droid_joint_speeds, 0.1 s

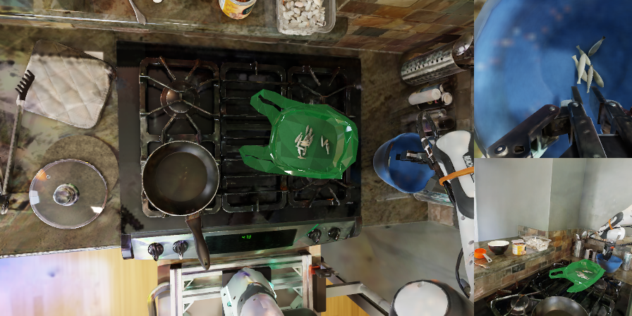R joints -42 33 -9 -96 8 129 -45, 442 -517 56, 1 0 -100, 17 98 0, 16. Camera 452 209 770, -1 -21 -98, 0 -98 21

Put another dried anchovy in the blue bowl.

[0.04, -0.31, 0.02, 0.05, -0.09, -0.35, 0.05, 0.81]
